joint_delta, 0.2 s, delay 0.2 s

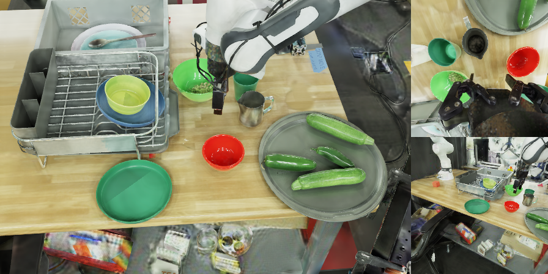R joints -20 39 17 -99 -14 137 -20, 671 -61 105, 0 0 -100, -37 93 0, 88. Camera 285 673 941, 33 -56 -76, -86 -51 0

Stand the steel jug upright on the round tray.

R436388498318548649530500
